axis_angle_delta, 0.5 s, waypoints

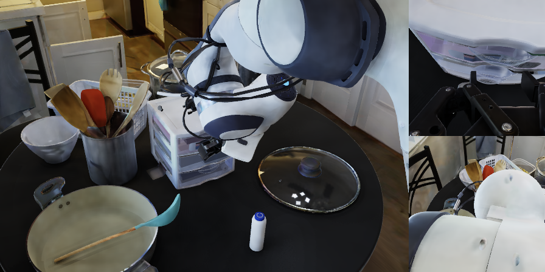R 674 -47 110, 59 10 -80, 19 -98 2, 59. Camera -49 302 702, 76 -33 -56, -40 -91 0

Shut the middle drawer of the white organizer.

position: 0.7 0.8 -2.3; rotation: 0.58 0.76 0.30 1.5; gripper: 6.0
